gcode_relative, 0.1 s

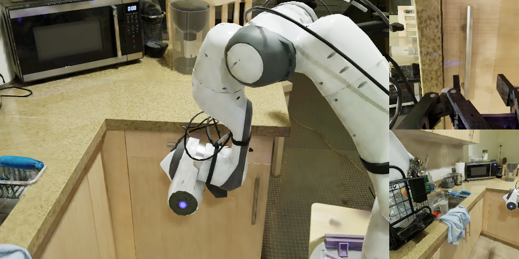R 491 -420 -69, 15 -96 -24, -6 23 -97, 50. Camera 214 652 646, 22 -84 -49, -97 -26 0

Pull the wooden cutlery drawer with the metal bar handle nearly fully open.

G91 G1 X0.7 Y-2.8 Z-0.9 A-0.4 B-0.2 C-0.2 S50.0
